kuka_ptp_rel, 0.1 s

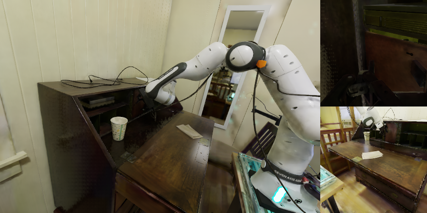R joints -9 41 0 -98 37 184 52, 797 -184 101, 67 -14 -73, 73 -7 68, 58. Camera 353 600 427, 32 -89 -32, -91 -38 16

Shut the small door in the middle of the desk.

PTP_REL {A1 -0.23, A2 -0.87, A3 0.35, A4 -1.28, A5 -0.03, A6 0.64, A7 0.05}
GRIP(88.0)
